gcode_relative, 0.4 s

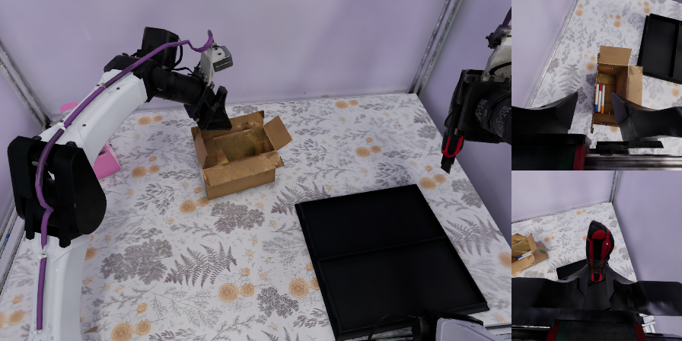R 303 -385 313, 84 -21 -50, -24 -97 1, 35. L 509 26 186, 26 -79 -55, -94 -33 2, 70. Camera -105 -3 718, 63 -5 -77, -9 -100 -1

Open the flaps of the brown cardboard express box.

T1 G91 G1 X0.0 Y0.0 Z0.0 A0.0 B0.0 C0.0 S0.0
T2 G91 G1 X3.8 Y-3.0 Z-42.3 A7.3 B2.4 C1.7 S49.9
